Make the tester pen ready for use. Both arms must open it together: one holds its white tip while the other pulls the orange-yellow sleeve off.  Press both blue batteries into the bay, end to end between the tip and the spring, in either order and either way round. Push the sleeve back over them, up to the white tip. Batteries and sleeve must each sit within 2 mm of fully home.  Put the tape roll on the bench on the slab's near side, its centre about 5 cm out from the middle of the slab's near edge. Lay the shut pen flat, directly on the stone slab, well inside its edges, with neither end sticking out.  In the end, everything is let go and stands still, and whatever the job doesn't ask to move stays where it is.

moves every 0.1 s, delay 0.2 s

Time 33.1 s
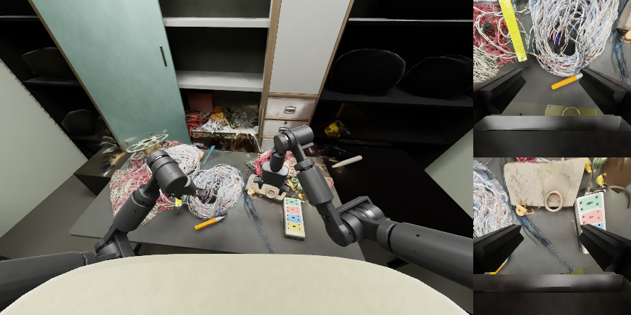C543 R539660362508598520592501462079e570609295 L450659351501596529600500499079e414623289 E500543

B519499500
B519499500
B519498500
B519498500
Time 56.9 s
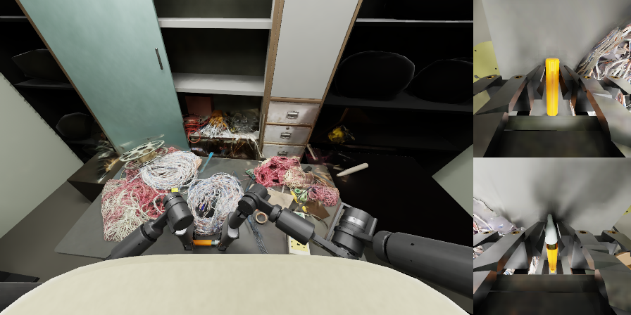C544 R482698316468595501497501400018e572616284 L451698316501600499501501600021e407635268 E500543

L487500500
L487500500
L486500500
L485500501
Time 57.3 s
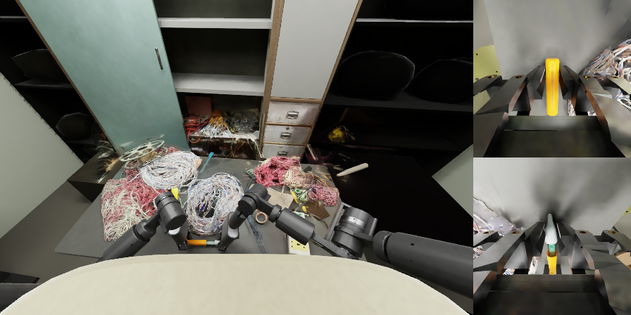C544 R482698316468595501497501400018e572616284 L445698317501600499501501600021e402635267 E500543

Re503497505 L485500500
Re503497505 L486500500
L488500500
L489500500
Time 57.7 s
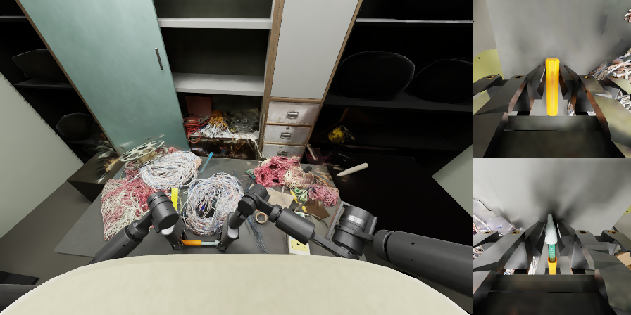C544 R482698316468595501498501400018e573616285 L439698317501600499501501600021e398635266 E500543

L490500500
L492500500
L493500500
L493500500
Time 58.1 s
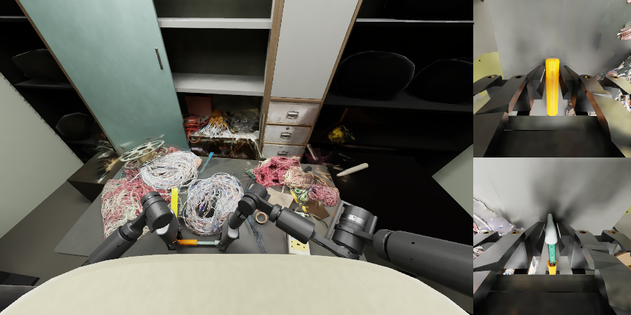C544 R482698316468595501497501400018e573616285 L435698317501600499501501600021e395635265 E500543

L493500500
L494500500
L494500500
L495500500
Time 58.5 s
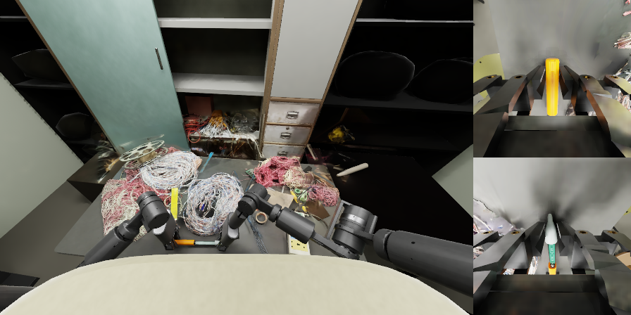C544 R482698316469595501498501400018e573615285 L432698317501600499501501600021e393635265 E500543

L495500500
L496500500
L496501500
L497500500
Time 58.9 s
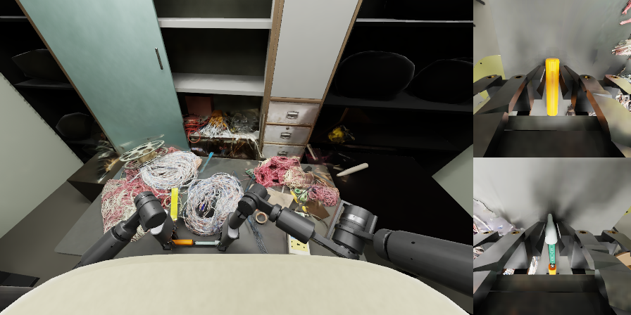C544 R482698316469595501498501400018e573615285 L430698317500600499501501600021e392635264 E500543

L497500500
L497500500
L496500500
L497500500
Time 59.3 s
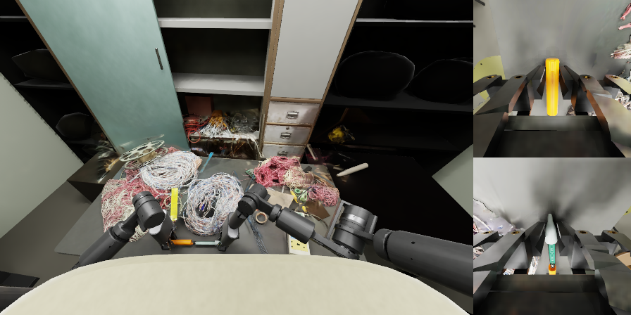C544 R482698316469595501498501400018e573615285 L429698317501600499501501600021e391635264 E500543

L497500500
L497500500
R500499500500500498490 L498500500
R499498501500500496490
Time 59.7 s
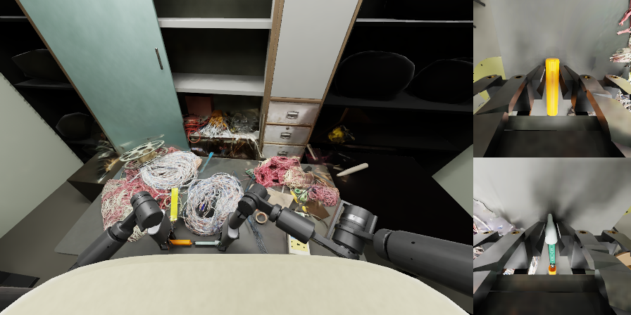C544 R482698316469595501498501400018e572615285 L428698317500600499501501600021e390635264 E500543

R498498501500500497490 Le505502497
Le505502497
hold
hold
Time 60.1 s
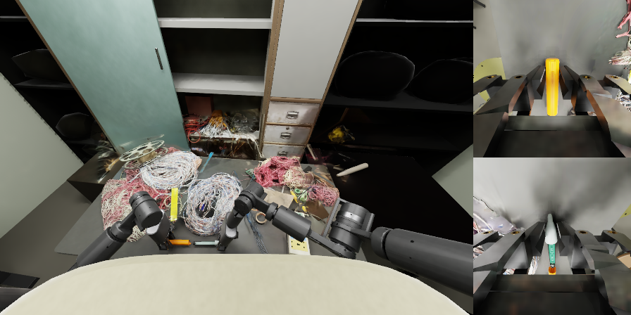C544 R482698316472596501498500400018e570613286 L427698317501600499501501600021e390635263 E500543

hold
hold
hold
L500500500500500500514
L500500500501500500514
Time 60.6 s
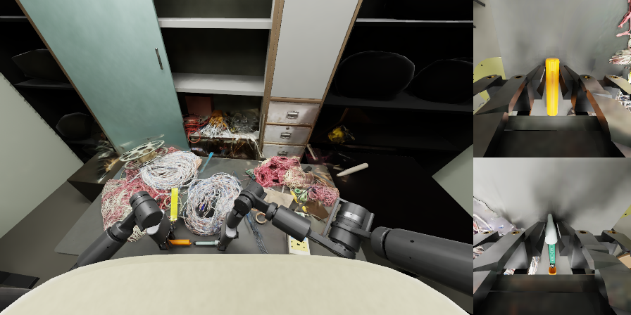C544 R482698316472596501498500400018e570613286 L427698317501600499501501600021e390635263 E500543

L500500500500500500512
hold
hold
hold
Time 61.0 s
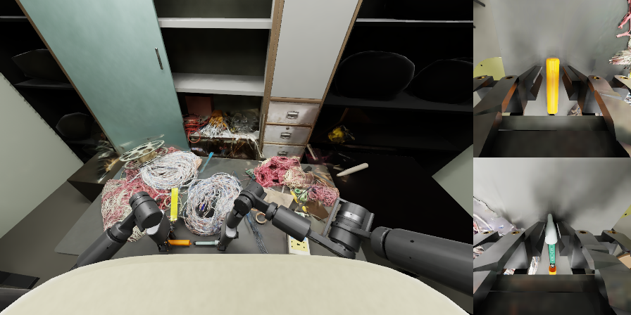C544 R482698316472596501498500400018e570613286 L427698317500600499501501600032e391636263 E500543

hold
L500494500
L501488501
L501486501
L501488501
L501488501500500500510
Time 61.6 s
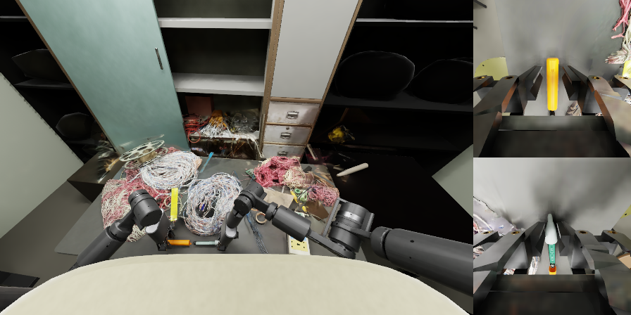C544 R482698316472596501498500400018e570613286 L427694317500600499501501600032e391635264 E500543

L501486501501500500510
L501486501501500500508
L500487500500500500518
L500486500500500500517
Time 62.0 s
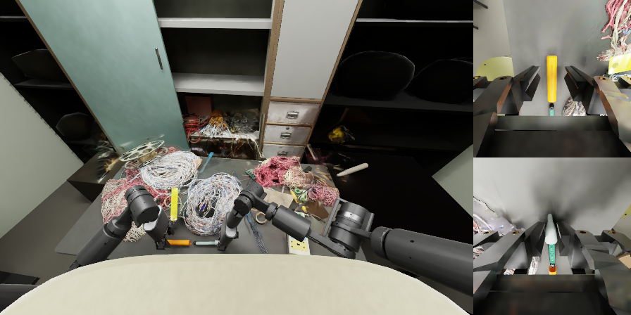C544 R482698316472596501498500400018e570613286 L427689317500600500501500600041e393635266 E500543

L500489500500500500513e510500503
L500495500e509501501
hold
hold
